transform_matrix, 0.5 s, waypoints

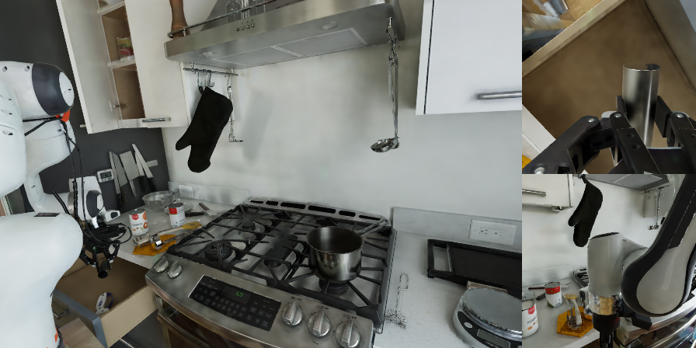R 268 436 28, -1 -1 -100, -89 46 0, 31. Camera -3 -559 546, 75 61 -24, 62 -78 -7
matrix: -0.463 -0.886 -0.005 0.268 -0.886 0.463 -0.011 0.436 0.012 0.000 -1.000 0.028; gripper: 0.031

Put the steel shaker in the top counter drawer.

matrix: -0.462 -0.887 0.002 0.271 -0.887 0.462 0.001 0.440 -0.002 -0.002 -1.000 -0.066; gripper: 0.000
